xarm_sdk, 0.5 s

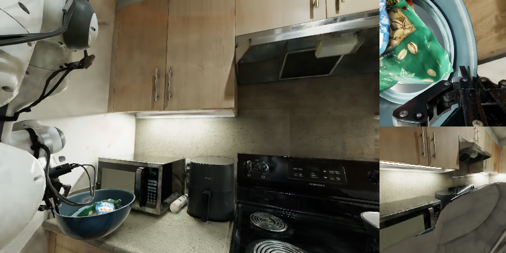R 343 374 129, 27 -16 -95, -87 39 -31, 6. Camera -25 -299 424, 93 37 7, 37 -93 3
arm.set_servo_cartesian([343.0, 373.7, 129.4, -162.0, -1.8, -114.6])
arm.set_gripper_position(54)

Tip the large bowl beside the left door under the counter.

arm.set_servo_cartesian([379.0, 415.3, 112.7, -160.2, 0.0, -106.0])
arm.set_gripper_position(3)
